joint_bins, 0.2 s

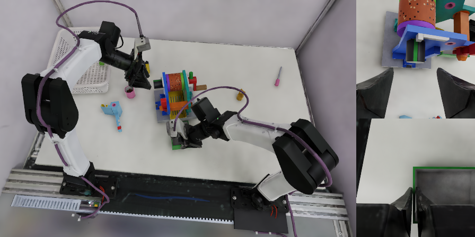R joints 45 91 45 -16 -38 -48, 172 -18 41, -17 70 -69, 98 22 -2, 5. L joints -8 109 93 -58 56 49, 371 126 175, 6 -85 -53, -92 -25 29, 67. Camera -122 -14 829, 46 2 -89, 7 -100 1

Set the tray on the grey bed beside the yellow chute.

128 128 128 128 128 128 0 128 128 128 128 128 128 203
